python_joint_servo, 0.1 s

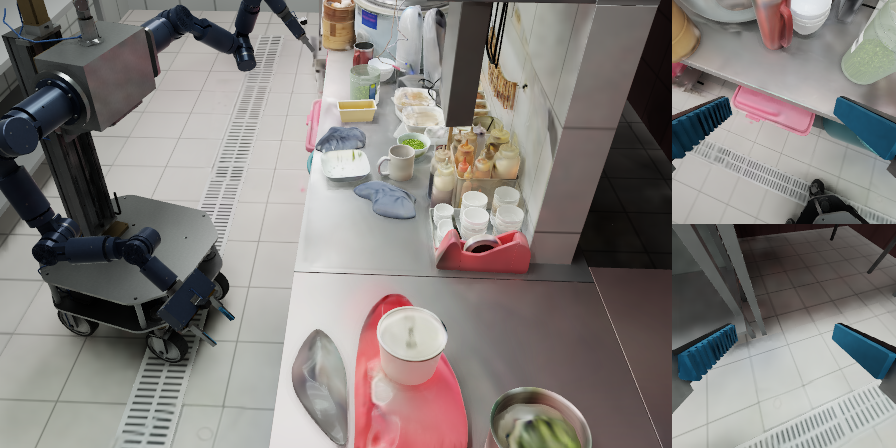R joints 112 -89 74 78 -10 -52 -158, 641 -440 -144, 75 -4 -66, -4 -100 2, 92. L joints -118 -44 77 -124 -31 126 -38, 452 728 165, 44 34 -83, 61 -79 0, 92. Torso joints 437. Base. Head 41 31. Camera 1284 -1355 1108, -25 73 -64, 95 33 0
right.servo_j([1.952, -1.548, 1.298, 1.353, -0.181, -0.910, -2.765])
right.gripper.move(0.092)
left.servo_j([-2.057, -0.776, 1.337, -2.172, -0.544, 2.198, -0.661])
left.gripper.move(0.092)
torso.move(0.437)
base.move(0.000, 0.000, 0.000)
head.move(0.718, 0.548)

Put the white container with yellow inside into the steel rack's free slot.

base.move(0.006, -0.006, -0.019)
